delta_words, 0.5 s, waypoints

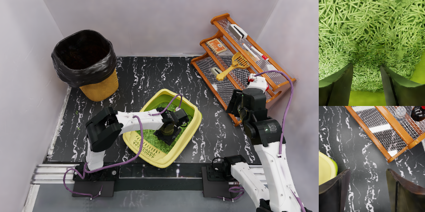R 316 683 404, 19 53 83, 97 0 -23, 55. L 15 918 340, 9 98 15, 79 3 -62, 43. Camera 956, -1 86 50, 100 1 0

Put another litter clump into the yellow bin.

R right 0 tipaway 0 open 1 L left 6 down 19 near 7 tipnear 3 cw 1 close 1
